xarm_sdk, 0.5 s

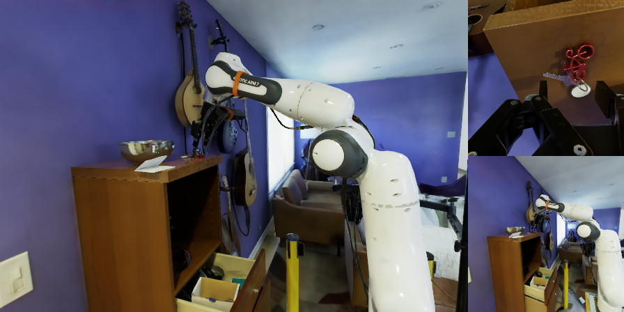R 630 -169 657, 45 -6 -89, 12 99 0, 53. Camera 117 612 715, 42 -90 -12, -91 -42 -4
arm.set_servo_cartesian([629.9, -168.8, 656.5, -180.0, 27.0, 173.0])
arm.set_gripper_position(518)

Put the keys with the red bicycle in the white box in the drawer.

arm.set_servo_cartesian([626.2, -158.3, 627.5, -179.6, 27.8, 167.4])
arm.set_gripper_position(524)
